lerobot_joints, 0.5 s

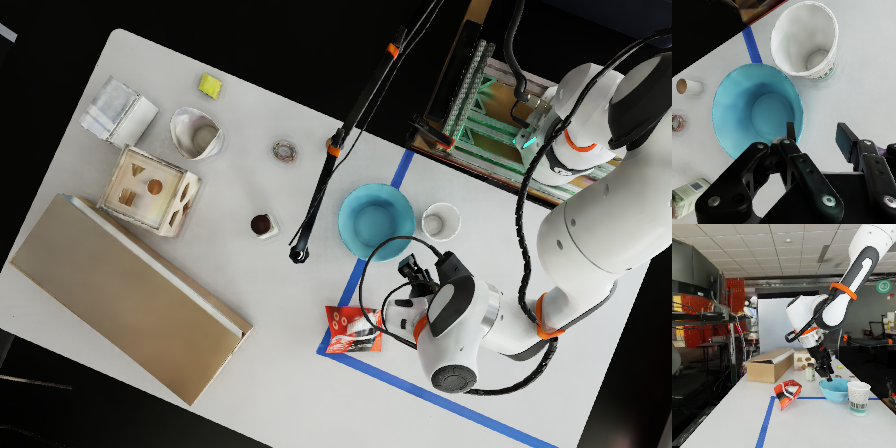R joints -10 6 -10 -137 -23 120 22, 352 -204 152, -44 -21 -87, 36 85 -39, 45. Camera 393 -369 1318, -5 -2 -100, -38 93 0
{"j1.pos": -9.7, "j2.pos": 6.1, "j3.pos": -9.8, "j4.pos": -136.8, "j5.pos": -23.0, "j6.pos": 120.3, "j7.pos": 22.1, "grip.pos": 51}

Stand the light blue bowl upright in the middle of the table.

{"j1.pos": -10.3, "j2.pos": 14.6, "j3.pos": -10.3, "j4.pos": -132.3, "j5.pos": -25.0, "j6.pos": 121.2, "j7.pos": 27.2, "grip.pos": 50}
